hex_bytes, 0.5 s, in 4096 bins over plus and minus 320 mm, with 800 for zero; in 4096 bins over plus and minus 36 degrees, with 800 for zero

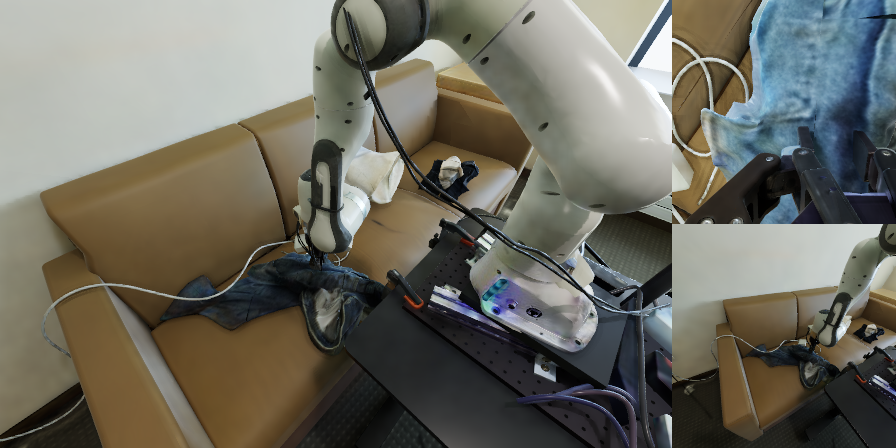R -50 732 577, 0 100 -1, -18 -1 -98, 34. Camera 876, 0 69 72, 100 0 0

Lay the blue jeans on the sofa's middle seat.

7FC8038267F57FC7F6FFF
